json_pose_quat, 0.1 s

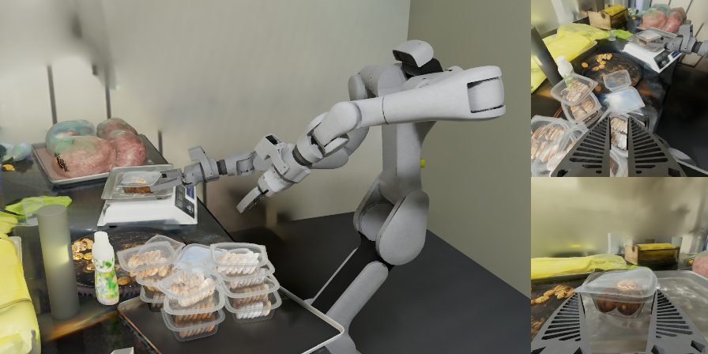R 453 -499 140, 97 -13 -18, -14 -99 1, 119. L 260 124 281, 43 -56 -71, -79 -61 0, 28. Base. Camera 581 1454 859, -25 -90 -34, -96 27 0
{"right": {"position": [0.453, -0.499, 0.140], "rotation": [0.046, 0.767, -0.050, 0.639], "gripper": 0.119}, "left": {"position": [0.260, 0.124, 0.281], "rotation": [0.170, 0.828, -0.408, 0.343], "gripper": 0.028}, "base": [0.000, 0.000, 0.000]}

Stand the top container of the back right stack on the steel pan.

{"right": {"position": [0.430, -0.495, 0.141], "rotation": [0.046, 0.768, -0.048, 0.637], "gripper": 0.120}, "left": {"gripper": 0.030}}
